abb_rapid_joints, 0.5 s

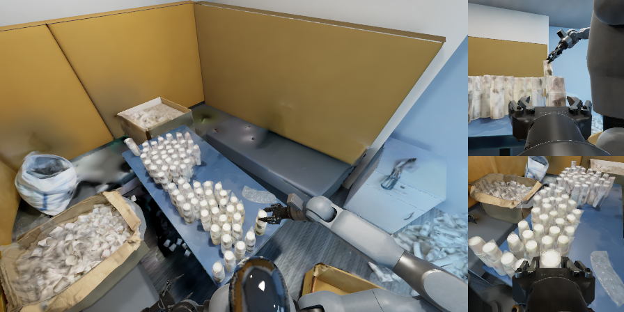R joints -70 -35 52 123 101 -28 -31, 390 -80 267, 27 65 -71, 93 -38 1, 41. L joints 139 -66 -74 -117 -66 -32 82, 138 256 128, 61 -79 10, -79 -61 0, 82. Camera -43 57 1143, 68 -1 -73, 0 -100 0
T_ROB_R: MoveAbsJ [-69.8,-34.8,52.3,122.7,101.0,-27.6,-30.9], vmax, fine, tool0;
T_ROB_R: g_MoveTo 41.4;
T_ROB_L: MoveAbsJ [139.2,-65.8,-73.7,-116.9,-65.5,-32.3,81.9], vmax, fine, tool0;
T_ROB_L: g_MoveTo 82.3;

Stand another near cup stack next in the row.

T_ROB_R: MoveAbsJ [-75.6,-35.1,48.3,126.4,97.6,-20.3,-24.9], vmax, fine, tool0;
T_ROB_R: g_MoveTo 23.2;
